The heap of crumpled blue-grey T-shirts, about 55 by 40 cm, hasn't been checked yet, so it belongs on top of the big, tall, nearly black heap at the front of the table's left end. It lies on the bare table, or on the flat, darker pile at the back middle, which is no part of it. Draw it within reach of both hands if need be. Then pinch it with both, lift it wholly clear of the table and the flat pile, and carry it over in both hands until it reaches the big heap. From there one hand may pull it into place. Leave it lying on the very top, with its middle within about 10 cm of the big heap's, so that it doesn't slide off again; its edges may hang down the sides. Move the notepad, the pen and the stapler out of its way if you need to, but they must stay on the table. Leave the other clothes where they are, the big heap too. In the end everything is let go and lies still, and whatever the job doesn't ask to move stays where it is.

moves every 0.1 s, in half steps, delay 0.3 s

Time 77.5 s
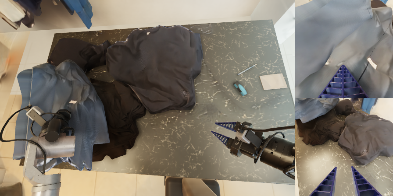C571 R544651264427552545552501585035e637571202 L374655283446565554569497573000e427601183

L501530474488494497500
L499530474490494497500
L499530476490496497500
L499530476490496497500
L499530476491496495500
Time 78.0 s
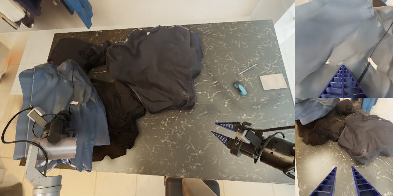C571 R544651264427552545552501585035e637571202 L375655282446565554569497572000e426601182

L499528476491496495500
L499528476490496497500
L499528476492496497500
L499528476492496497500
L499530476490496497500
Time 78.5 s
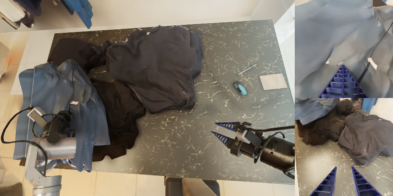C571 R544651264427552545552501585035e637571202 L375655282447565553569497572000e426601182

L499530476490496497500
L499528476490496497500
L499528476490496497500
L499530476490496497500
L498520478490496497500
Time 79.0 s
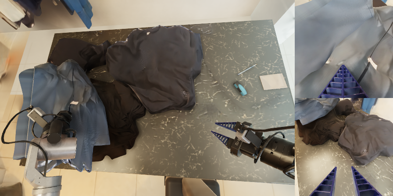C571 R544651264427552545552501585035e637571202 L375655282446565554569497572000e426601182

L496512479490496497500
L492490485493496495500
L487468490494496497500
L474444497
L471426507
L459426505
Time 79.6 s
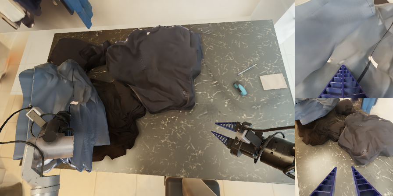C571 R544651264427552545552501585035e637571202 L374654280447568550568499573000e427601183

L448436498
L444454494
L450472494
L458482495
L470488495
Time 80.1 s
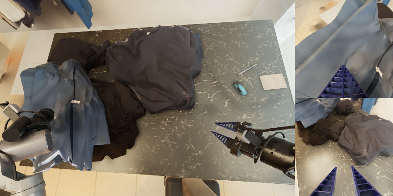C571 R544651264427552545552501585035e637571202 L365640280447569549568501573000e428600188

L476494495
L478498496
L479500494
L482500496
L484500498
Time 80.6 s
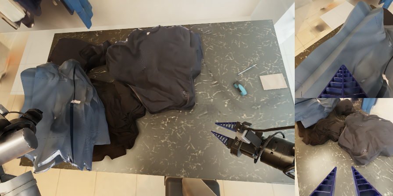C571 R544651264427552545552501585035e637571202 L357637279447569550568500573000e429599193

L488498499
L488502497
L490504499
L490504497
L496500500
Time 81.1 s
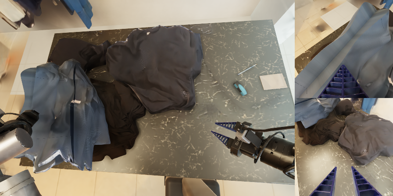C571 R544651264427552545552501585035e637571202 L353637278447569550568500574000e430599195

hold
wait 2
L498504502
L498508502
L500512498
L502514498
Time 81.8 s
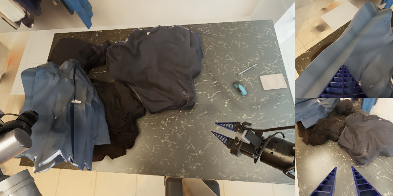C571 R544651264427552545552501585035e637571202 L352638278447569550568500574000e430599195

L500518498
L500520496
L500500500500500500500
L500500500
L500496504
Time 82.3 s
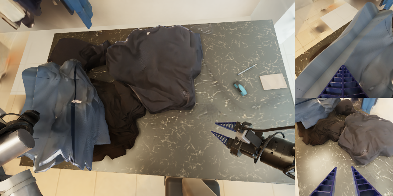C571 R544651264427552545552501585035e637571202 L352640279446567551568499574000e430600195

hold
hold
hold
hold
hold
